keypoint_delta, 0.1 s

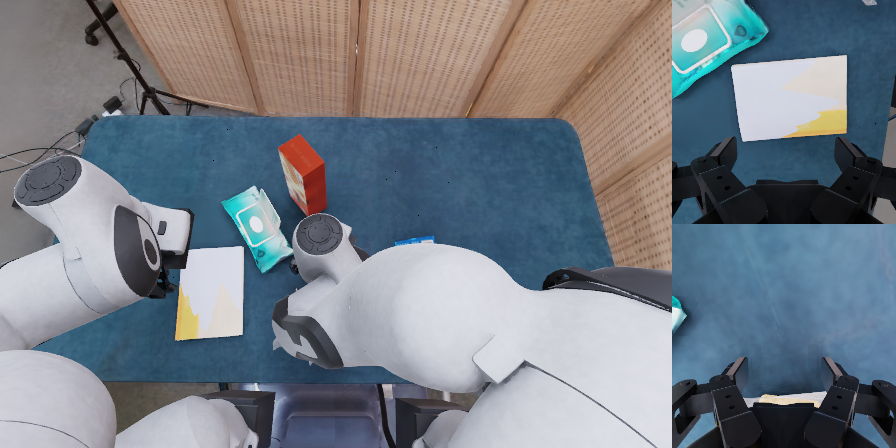R -25 821 189, -1 100 1, 93 2 -36, 64. L -300 666 188, 1 100 0, 0 0 -100, 85. Camera 862, 1 93 38, 100 -1 0

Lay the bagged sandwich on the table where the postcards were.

R508451498498502499507499496 L500500500500500500500500500
